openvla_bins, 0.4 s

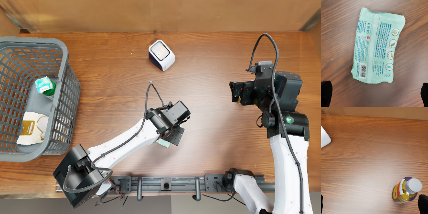R 294 -82 692, -8 -50 86, 99 -9 4, 95. L 22 96 807, 9 19 98, 91 39 -16, 87. Camera 896, 0 -33 -95

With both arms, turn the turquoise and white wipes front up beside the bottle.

128 128 128 128 128 128 251 129 133 141 128 128 130 228
